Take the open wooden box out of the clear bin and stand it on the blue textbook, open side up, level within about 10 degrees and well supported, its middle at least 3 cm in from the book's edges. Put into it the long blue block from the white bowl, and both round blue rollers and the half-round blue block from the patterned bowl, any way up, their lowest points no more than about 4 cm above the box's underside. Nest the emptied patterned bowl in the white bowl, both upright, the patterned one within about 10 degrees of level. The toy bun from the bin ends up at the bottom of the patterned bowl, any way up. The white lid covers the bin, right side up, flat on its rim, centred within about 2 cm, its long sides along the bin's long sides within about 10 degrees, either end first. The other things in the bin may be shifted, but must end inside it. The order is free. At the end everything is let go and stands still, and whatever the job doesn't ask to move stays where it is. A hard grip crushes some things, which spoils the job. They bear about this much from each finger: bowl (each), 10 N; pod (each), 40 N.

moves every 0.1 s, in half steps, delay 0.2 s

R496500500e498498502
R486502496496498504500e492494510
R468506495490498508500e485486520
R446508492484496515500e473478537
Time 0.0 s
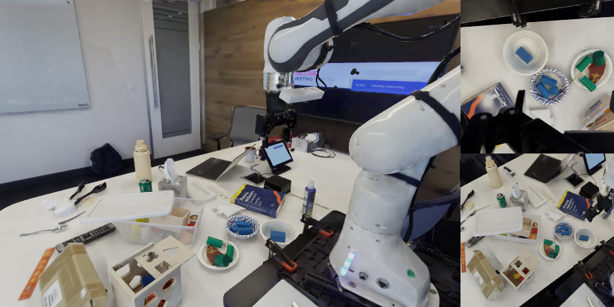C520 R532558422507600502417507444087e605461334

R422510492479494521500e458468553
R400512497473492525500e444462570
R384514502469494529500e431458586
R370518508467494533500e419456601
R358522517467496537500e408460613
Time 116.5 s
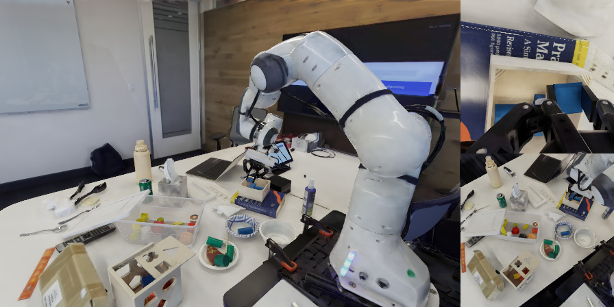C520 R522632513473596506408472528031e533495418

R509502534504518502490
R511504532504518502490
R511504530504518502490
R509506526504514502490
R507506520506510502490
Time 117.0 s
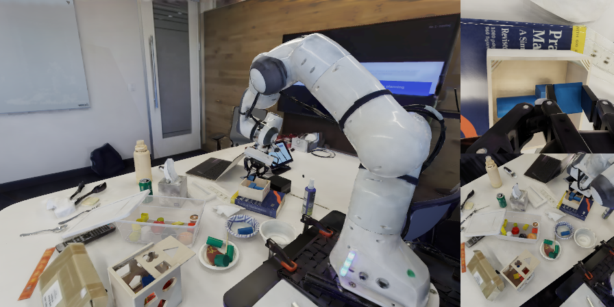C520 R523631517474596508411473537031e532496419

R507506516506506502490
R506506514506504502490
R504506512504504502490
R504504512504504502490
R504504510
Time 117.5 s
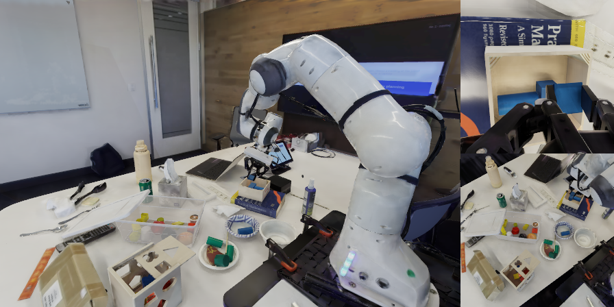C520 R524631518474596510413473540031e532497419

R502504508
R498504504
hold
hold
hold
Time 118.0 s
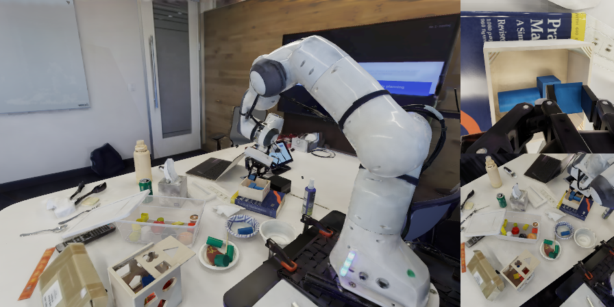C520 R525632520474596512414472542031e533498420

hold
hold
hold
R500520498
R498542496
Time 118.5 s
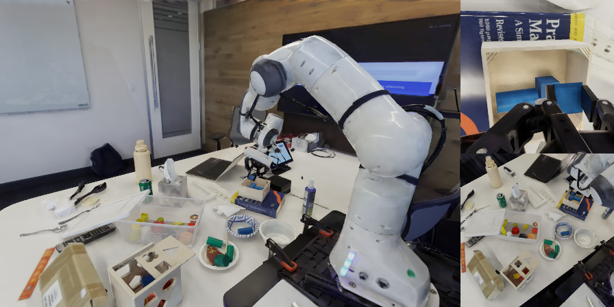C520 R524632520474596512414471541031e533498420

R494558496
R492566496
R494552500
R492544502
R494536504
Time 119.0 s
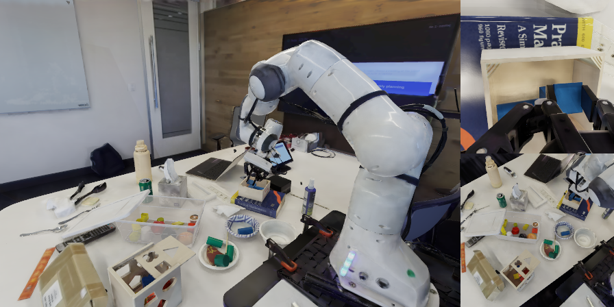C520 R523639518473596511414471541031e532502422

R494530504
R496522504
R498520504
R498518504
R498520504
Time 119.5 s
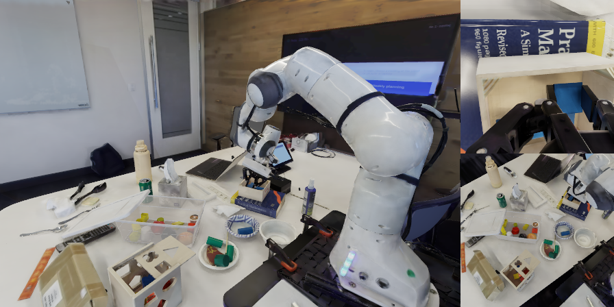C520 R522645518474596511414471541031e531506423

R498522504
R498522504
R498518504
R500512504
R500506504
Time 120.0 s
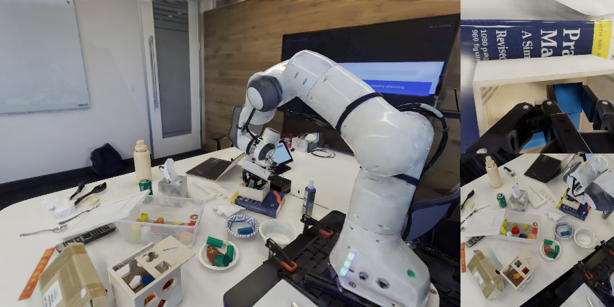C520 R522649518473596511414471541031e531509424

hold
hold
hold
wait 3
R500500500502500500514
R500500500502500500505
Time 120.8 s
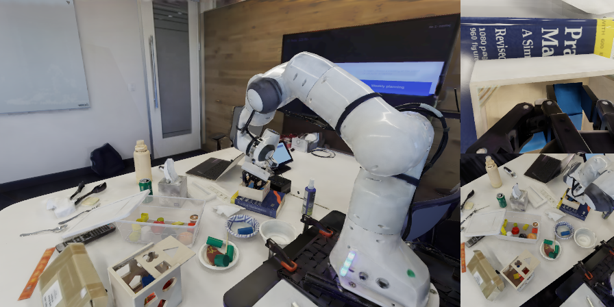C520 R522650518474596512414471541031e531510425

R500500498500500500505
R500500498500500500505
hold
hold
hold
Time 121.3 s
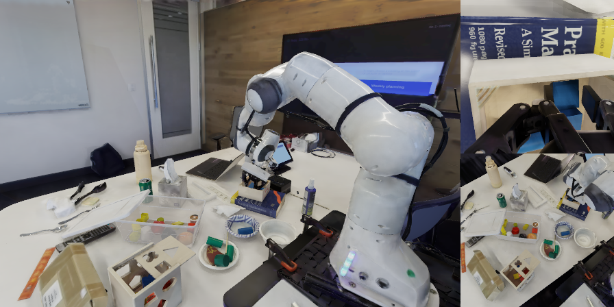C520 R522650519474596512414471541036e531510425

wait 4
R506476496
R512454494
R518414489
R519378483
R514368446492510496506
R505374406486522494506
R492416372480532493500
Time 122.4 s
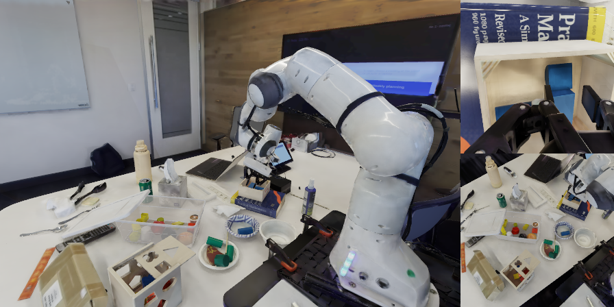C520 R524642521474595515414470541037e532505423

R485456356478536489500
R490486366478534489500
R498500376480536487500
R502506386482538485500
R505502400484538487500
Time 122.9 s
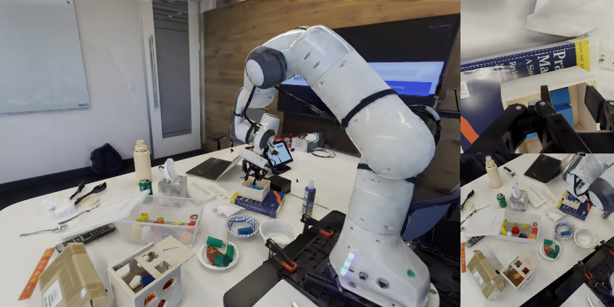C520 R521631505480597510421477557042e528492411

R499498400486538486500
R497498400486540486500
R497494406486536486500
R497496402486538486500
R495496400486538486500
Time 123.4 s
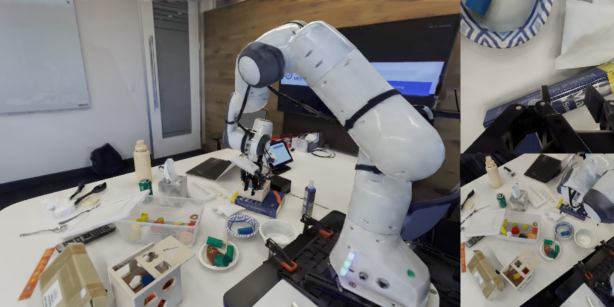C520 R519636487489599504434489574042e522490402

R497496406488536488500
R495496404486538486500
R495494406486538486500
R495494410486536488500
R500490432488528492500
